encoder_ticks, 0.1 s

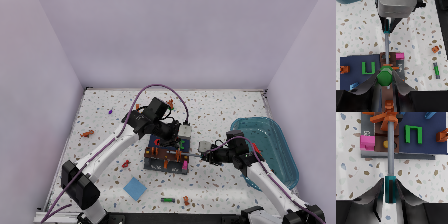R joints 16 69 42 -24 -42 -58, 258 -132 132, 26 77 -58, 96 -13 25, 17. L joints -38 99 97 -54 41 50, 268 -21 242, -8 -77 -63, -98 16 -7, 18. Camera -94 14 996, 56 1 -83, 1 -100 -1
2234,2831,2529,1772,1572,1391,17,1610,3175,3147,1434,2511,2617,18

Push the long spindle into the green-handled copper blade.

2252,2850,2533,1803,1575,1413,0,1610,3175,3147,1434,2511,2617,0
